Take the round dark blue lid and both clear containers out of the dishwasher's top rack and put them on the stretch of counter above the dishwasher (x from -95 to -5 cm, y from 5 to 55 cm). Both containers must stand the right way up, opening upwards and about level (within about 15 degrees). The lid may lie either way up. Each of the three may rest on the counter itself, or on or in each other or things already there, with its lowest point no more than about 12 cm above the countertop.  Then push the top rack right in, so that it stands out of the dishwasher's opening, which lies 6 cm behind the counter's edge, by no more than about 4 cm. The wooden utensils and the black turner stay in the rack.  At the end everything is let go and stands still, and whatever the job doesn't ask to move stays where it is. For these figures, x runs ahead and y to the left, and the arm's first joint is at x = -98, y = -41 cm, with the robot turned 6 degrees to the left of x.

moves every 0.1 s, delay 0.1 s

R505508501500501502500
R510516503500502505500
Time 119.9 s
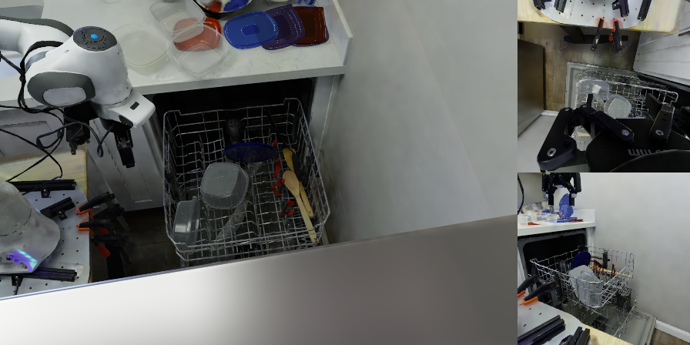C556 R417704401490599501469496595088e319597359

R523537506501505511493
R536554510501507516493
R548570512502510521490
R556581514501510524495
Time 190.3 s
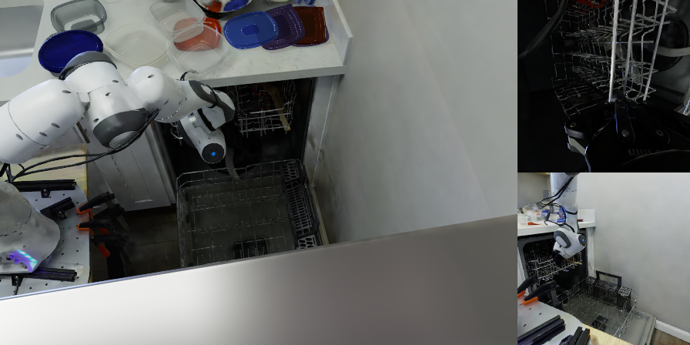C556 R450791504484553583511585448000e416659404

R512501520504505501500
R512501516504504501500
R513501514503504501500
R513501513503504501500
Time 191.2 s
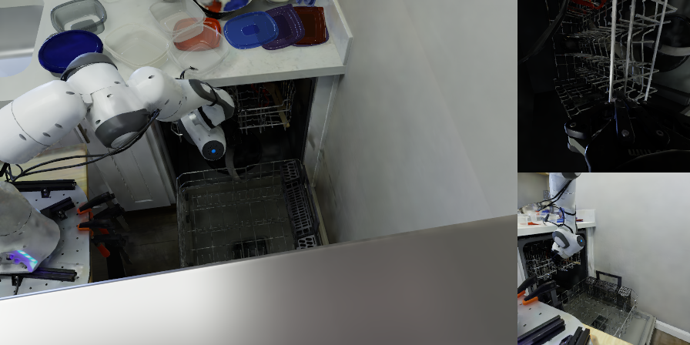C556 R449791508484551584508586449000e416661405

R512501504502503499500
R511501503
R509501502
R508501501
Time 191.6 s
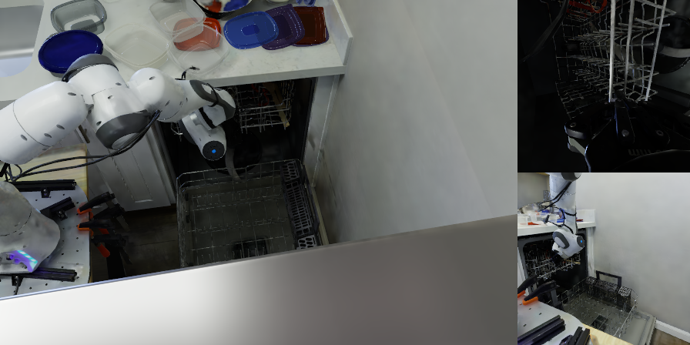C556 R451791509485550585508586450000e416662405

R506502501
R504502500
R502502499
R501502499
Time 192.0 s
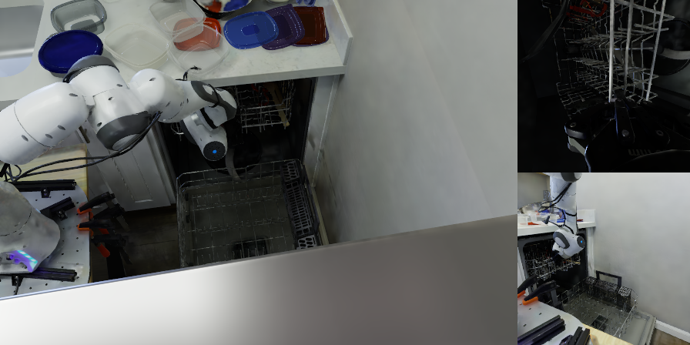C556 R452791510486550586507587451000e416663405

R500502498
R500502498
R501501492
R502500485
R504496468
R506492451
R507482433
R507470419
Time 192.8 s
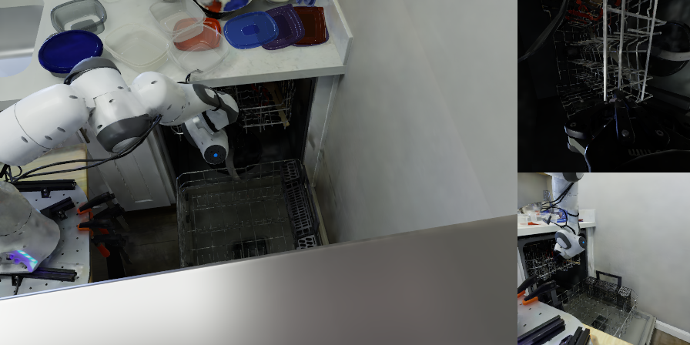C556 R455791505488550586506587450000e417662402

R501459418500497500538
R494454422500495500538
R486455434499494500540
R481459445499494500540
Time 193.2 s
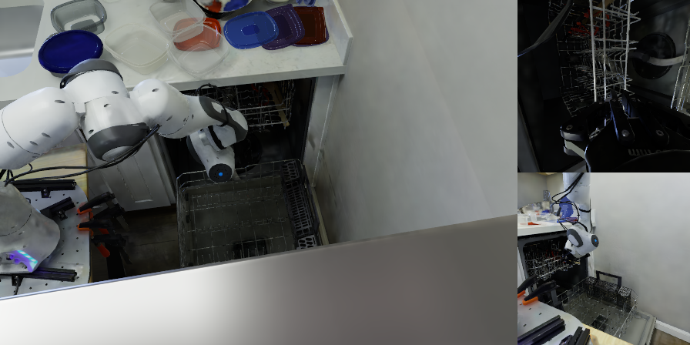C556 R463785486491549587505587451019e420654392

R477467458498494501540
R476475467498494501540
R476482476499494501540
R477487482499495501535
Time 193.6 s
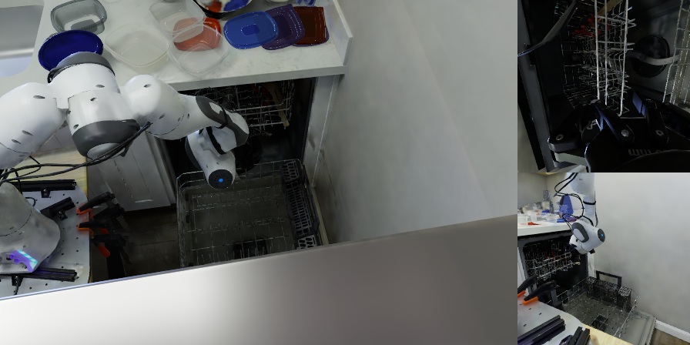C556 R464778477491549586506587451058e418645387

R478490485499495501526
R480491485499495501516
R482490486499495501506
R483490486500495501500
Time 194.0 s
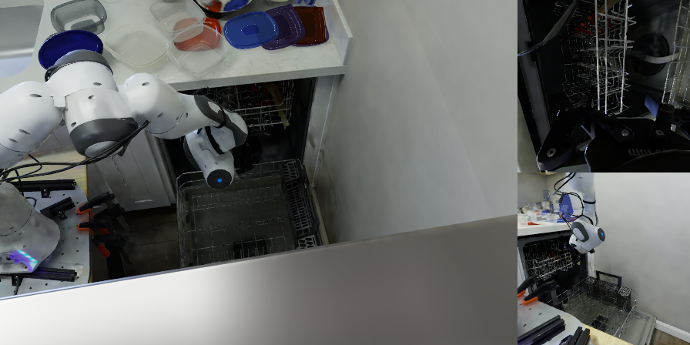C556 R463777476490550586507587451088e418644386

R484490487500496501500
R486493489
R489497493
R493501497
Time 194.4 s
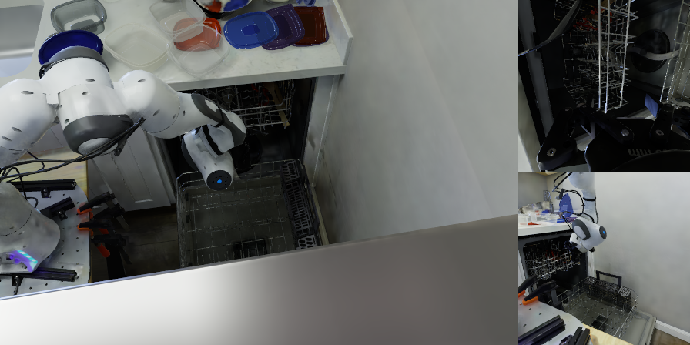C556 R460774473487550586508587451088e417641385

R497502501
R500503502
R502503503
R502502503
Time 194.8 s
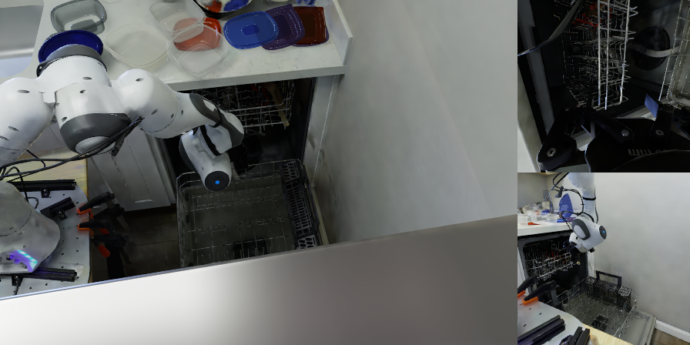C556 R458774472486550586508587451088e416639385

R502502503
R502502503
R502502503
R502502503
R502502503
R502502503
R502502502
R502503502
R502503501
R501502501
hold
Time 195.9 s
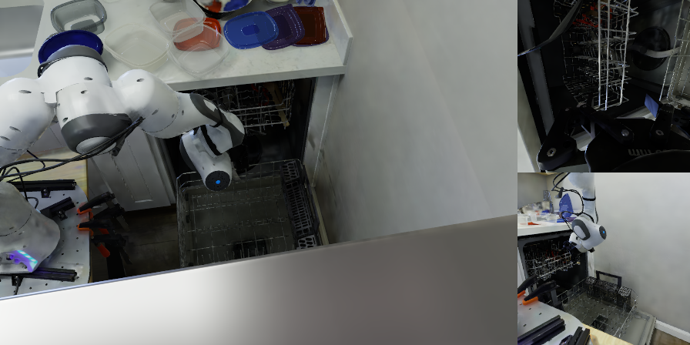C556 R458774473486550586508587451088e417640385

hold
hold
hold
hold
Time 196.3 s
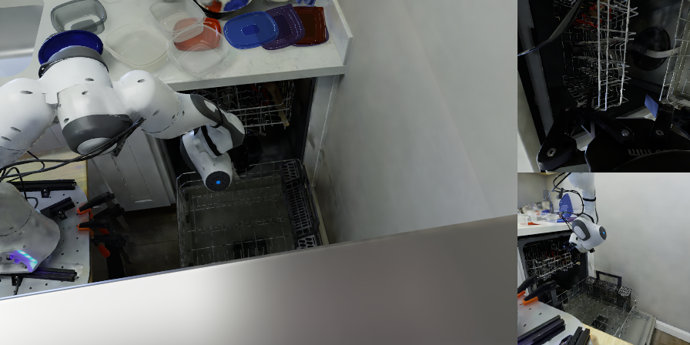C556 R458775473486550586508587451088e417640385

hold
hold
hold
hold
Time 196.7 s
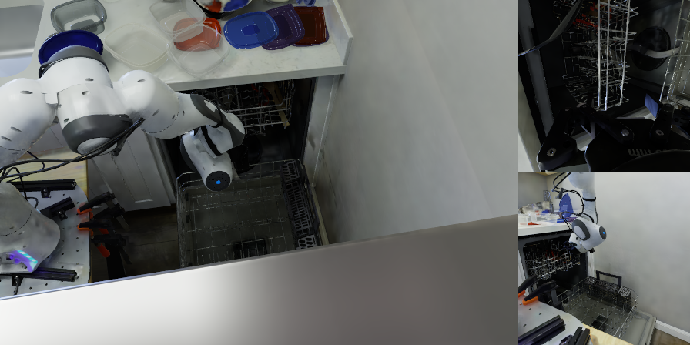C556 R458775473486550586508587451088e417640385

hold
hold
hold
hold
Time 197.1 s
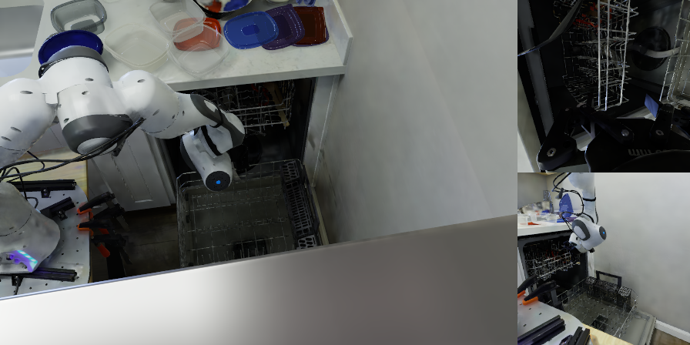C556 R458775473486550586508587451088e417640385

hold
hold
hold
hold
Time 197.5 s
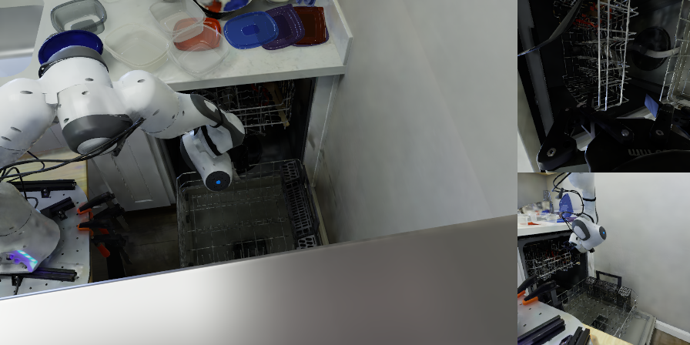C556 R458775473486550586508587451088e417640385

done
